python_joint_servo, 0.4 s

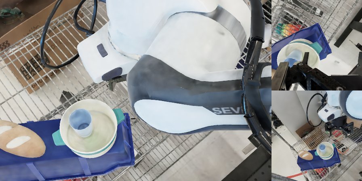R joints -17 14 34 -118 -11 131 -102, 567 165 277, 3 2 -100, -82 -58 -4, 88. Camera 340 332 864, 35 -26 -90, -60 -80 0
arm.servo_j([-0.295, 0.251, 0.601, -2.058, -0.190, 2.290, -1.776])
arm.gripper.move(0.088)

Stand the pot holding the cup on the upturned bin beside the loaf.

arm.servo_j([-0.295, 0.257, 0.601, -2.055, -0.190, 2.290, -1.776])
